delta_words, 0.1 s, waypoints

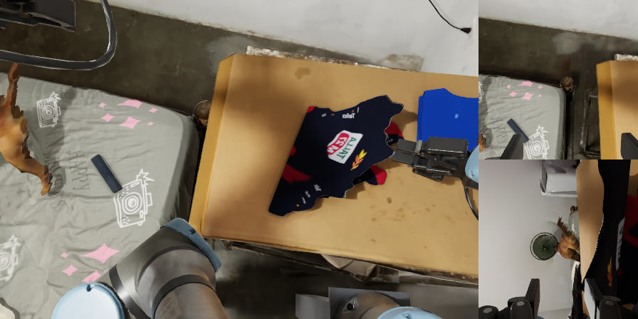R 285 609 236, -92 19 35, 18 98 -7, 44. L -270 338 316, 5 88 47, 100 0 -9, 88. Camera 762, -4 94 34, 100 4 0

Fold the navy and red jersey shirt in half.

R right 12 near 5 tipright 1 open 16
